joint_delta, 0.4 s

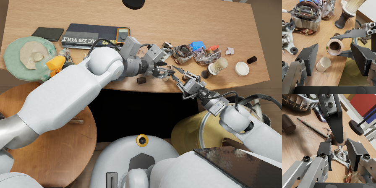R joints -77 44 -1 112 -12 3 0, 410 -67 98, 74 62 -28, 64 -49 59, 25. L joints 34 -47 26 -100 -59 27 23, 414 -55 103, 17 -88 -44, -81 -38 44, 56. Camera 149 201 705, 25 -21 -95, -5 -98 20

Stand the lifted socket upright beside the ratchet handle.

R500500500500500500500489 L500500500500500500500460
